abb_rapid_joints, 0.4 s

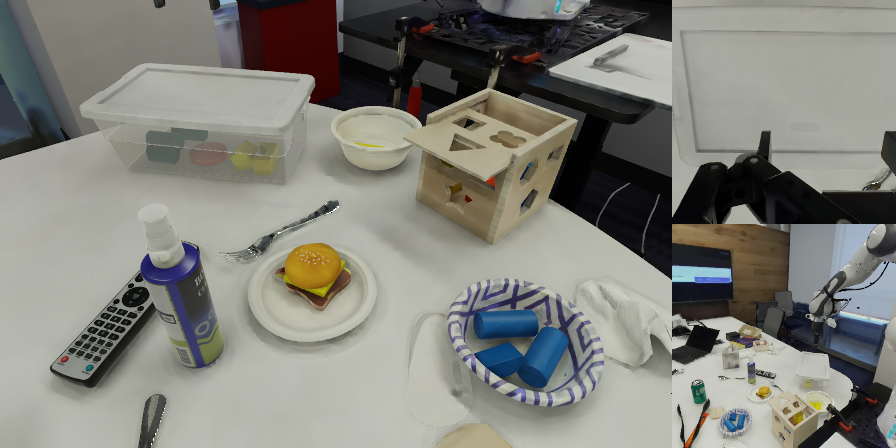R joints -40 27 17 -117 -14 142 -51, 551 -224 246, -1 0 -100, -61 79 0, 81. Camera 844 420 405, -51 -57 -65, -74 67 0
MoveAbsJ [-39.5,27.4,17.5,-117.1,-14.2,142.3,-51.0], vmax, fine, tool0;
g_MoveTo 80.7;

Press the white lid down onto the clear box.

MoveAbsJ [-39.4,27.8,17.4,-116.7,-14.4,142.5,-50.9], vmax, fine, tool0;
g_MoveTo 80.3;
